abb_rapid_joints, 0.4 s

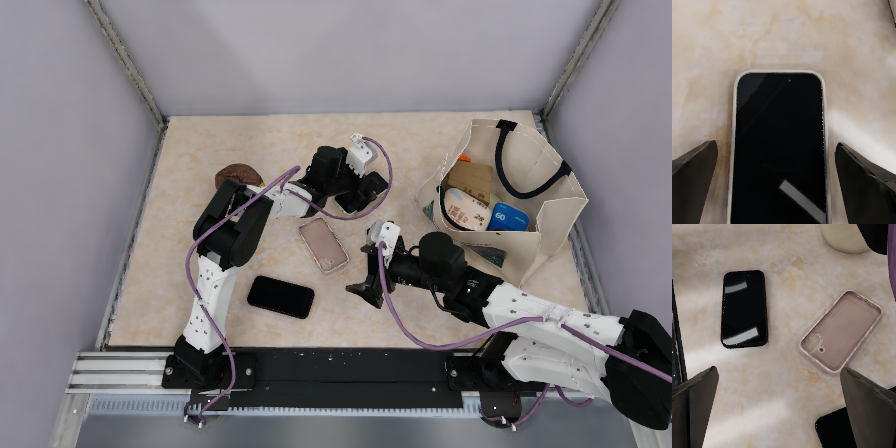R joints 50 58 25 18 -19 -6, 175 -17 173, 32 91 -25, 94 -34 -1, 86. L joints -31 129 80 20 17 10, 472 -36 37, 55 -69 -47, -78 -62 1, 86. Camera -163 -5 955, 49 4 -87, 1 -100 -4
T_ROB_R: MoveAbsJ [50.1,57.6,25.1,17.7,-19.5,-5.7], vmax, fine, tool0;
T_ROB_R: g_MoveTo 86.3;
T_ROB_L: MoveAbsJ [-31.4,129.3,80.1,20.0,17.2,9.6], vmax, fine, tool0;
T_ROB_L: g_MoveTo 85.9;

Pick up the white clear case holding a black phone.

T_ROB_L: MoveAbsJ [-31.5,130.8,79.3,22.0,17.0,9.4], vmax, fine, tool0;
T_ROB_L: g_MoveTo 86.4;
